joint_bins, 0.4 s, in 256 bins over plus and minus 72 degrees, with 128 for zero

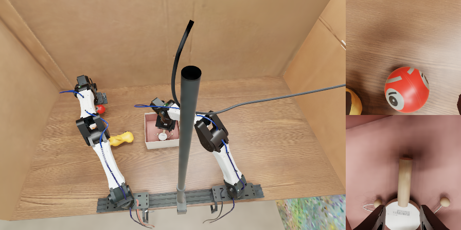R joints 41 128 102 -53 1 53, 371 55 61, 16 11 -98, -21 -97 -15, 31. L joints 20 147 139 -56 0 8, 563 456 93, 40 14 -91, 21 -98 -5, 93. Camera -163 38 988, 55 -3 -83, -8 -100 -2

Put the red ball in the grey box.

124 99 109 111 127 126 89 128 131 117 142 128 128 255
